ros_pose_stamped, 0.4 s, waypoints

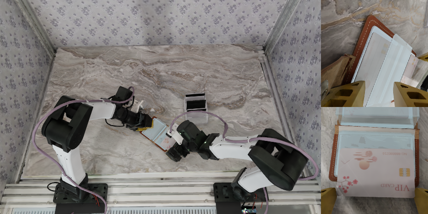R 198 -68 19, 35 45 -82, 80 -60 1, 84. L 273 49 26, -8 -73 -68, -10 -67 74, 28. Camera -166 -7 970, 50 0 -87, 0 -100 -1
right_pose: {position: {x: 0.1978, y: -0.0676, z: 0.0189}, orientation: {x: -0.854, y: -0.427, z: -0.268, w: 0.130}}
right_gripper: {position: 0.0844}
left_pose: {position: {x: 0.2732, y: 0.0485, z: 0.0260}, orientation: {x: 0.913, y: -0.064, z: -0.018, w: 0.401}}
left_gripper: {position: 0.0277}

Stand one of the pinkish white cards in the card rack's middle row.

right_pose: {position: {x: 0.1971, y: -0.0690, z: 0.0176}, orientation: {x: -0.855, y: -0.426, z: -0.267, w: 0.129}}
right_gripper: {position: 0.0930}
left_pose: {position: {x: 0.2672, y: 0.0552, z: 0.0153}, orientation: {x: 0.922, y: -0.055, z: -0.030, w: 0.382}}
